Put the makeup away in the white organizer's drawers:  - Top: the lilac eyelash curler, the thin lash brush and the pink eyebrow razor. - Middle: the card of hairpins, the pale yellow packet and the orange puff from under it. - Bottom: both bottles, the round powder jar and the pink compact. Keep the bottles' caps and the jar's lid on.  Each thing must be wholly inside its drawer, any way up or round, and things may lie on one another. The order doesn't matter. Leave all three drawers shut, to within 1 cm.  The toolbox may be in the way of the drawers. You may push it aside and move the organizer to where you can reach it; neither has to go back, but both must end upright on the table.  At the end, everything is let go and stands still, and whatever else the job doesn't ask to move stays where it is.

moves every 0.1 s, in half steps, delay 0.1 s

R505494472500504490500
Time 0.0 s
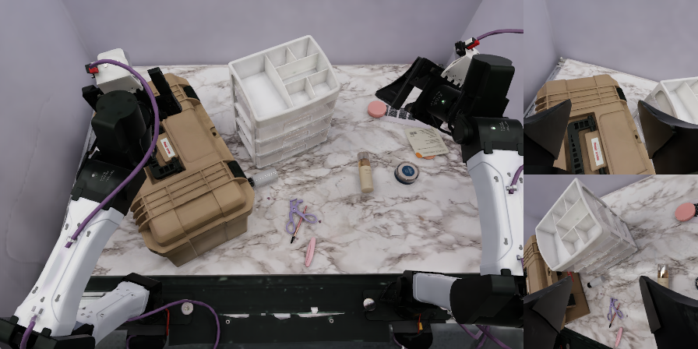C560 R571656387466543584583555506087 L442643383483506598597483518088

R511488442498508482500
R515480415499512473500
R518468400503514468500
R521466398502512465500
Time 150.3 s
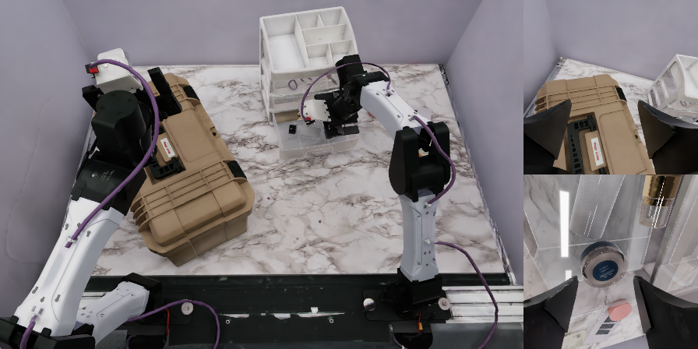C560 R554726422471592526475467591071 L442643383483506598597483518088

R494516501
R496514499
R495508497
R497504498
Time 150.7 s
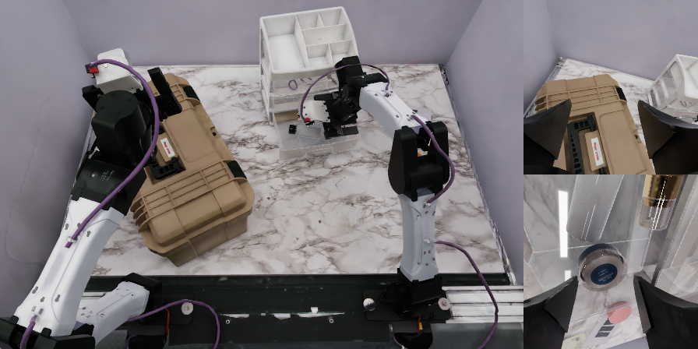C560 R554728422472592526476466591071 L442643383483506598597483518088

R496500495
R498500496
R498500496
hold
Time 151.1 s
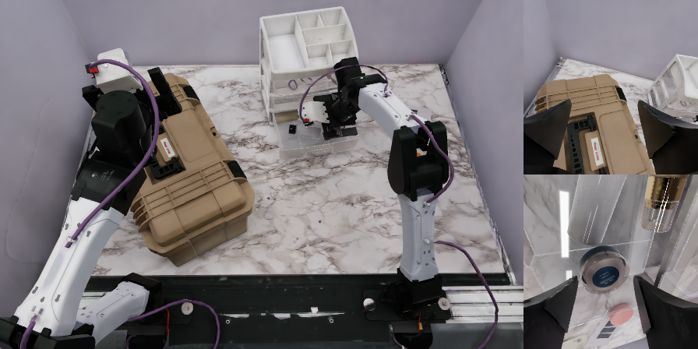C560 R553729422472592526476467591071 L442643383483506598597483518088

R500496500
R500496500
hold
R500496500
R500496500
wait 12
R501488498
R501482498
R502454494
R501426491
R501396491
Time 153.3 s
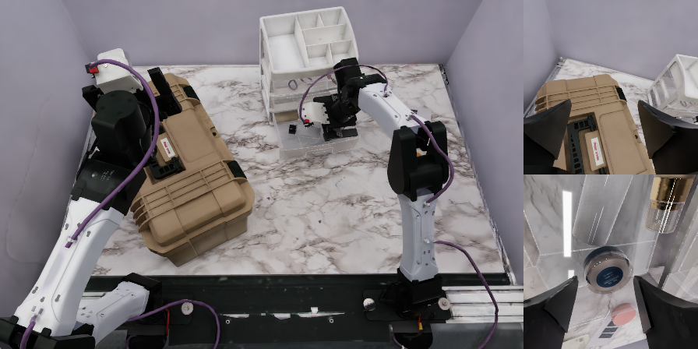C560 R553728420472593523476470592071 L442643383483506598597483518088

R501378491506500502500
R507392490508514510500
R512414489505528518500
R525442485502540526500
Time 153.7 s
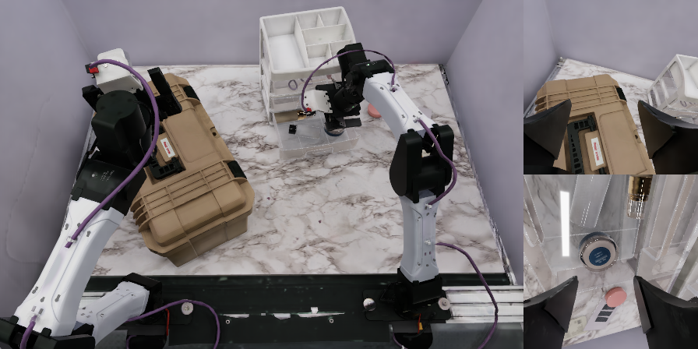C560 R553715421471592527478466592071 L442643383483506598597483518088

R536462486500546532500
R547474488499548536500
R556470497504550539500
R557464505508548542500
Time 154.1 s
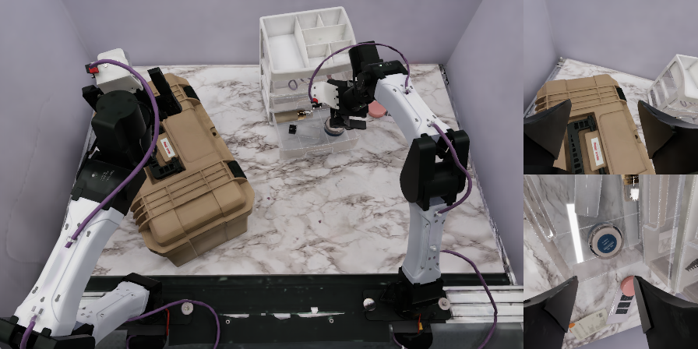C560 R558711416468590531501468595071 L442643383483506598597483518088

R553464505509546543500
R551466511510546546500
R550470515510544546500
R549476524510544546505
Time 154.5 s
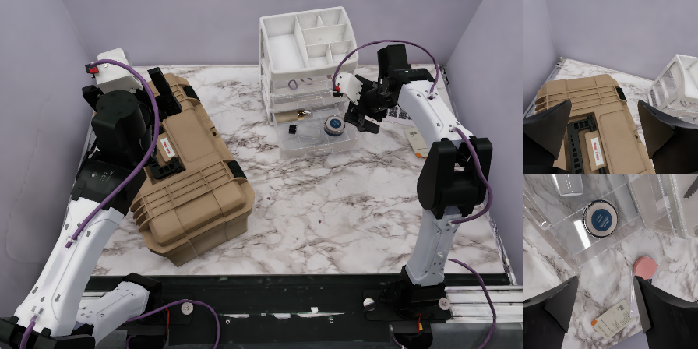C560 R568709415463584539529470591071 L442643383483506598597483518088

R551478532510542546505
R549486546510542546500
R546490556510542546500
R541500574511540544500
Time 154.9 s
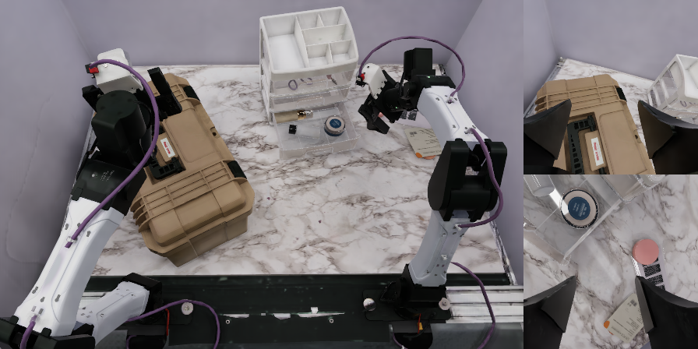C560 R578709418459577549554477581076 L442643383483506598597483518088

R538518587508538542500
R527528577505528535500
R523530584505526532500
R523516591511526530500
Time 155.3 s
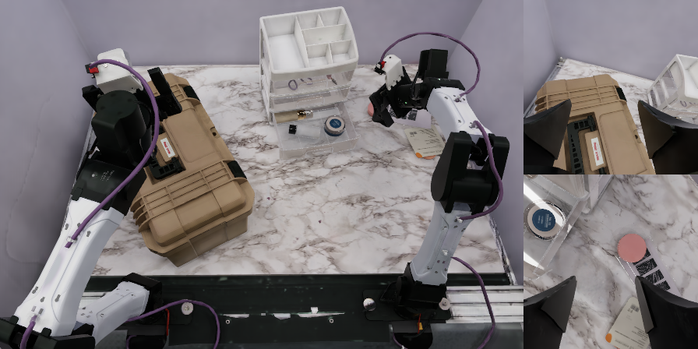C560 R585715426458571556573489568076 L442643383483506598597483518088

R524508599514526529500
R520502580514520522500
R518510566512520521500
R518510556511518520500
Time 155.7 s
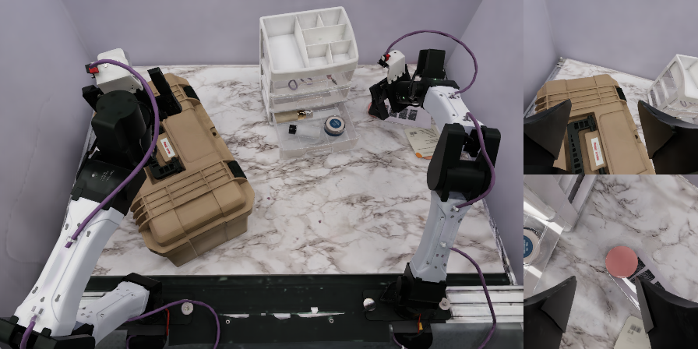C560 R586719435459567562581495559076 L442643383483506598597483518088

R518512556512518518500
R518516551510516517500
R519512547511514515500
R518500541512512511500
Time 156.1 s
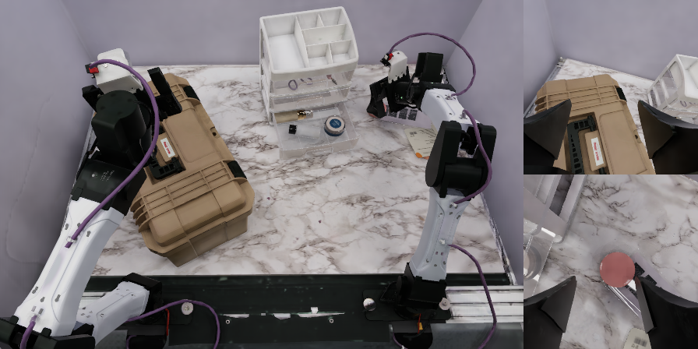C560 R586723439459564565585501552076 L442643383483506598597483518088

R517498536513508506500
R514502529512504504500
R515512525511502502500
R517520521508502503500
